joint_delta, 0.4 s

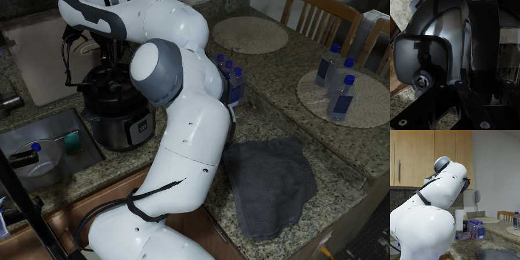R joints 11 45 72 -80 -44 97 125, 360 590 476, 1 0 -100, 69 73 1, 30. Camera -139 -229 1093, 53 47 -70, 66 -75 0

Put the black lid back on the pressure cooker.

R525513484531502489515471
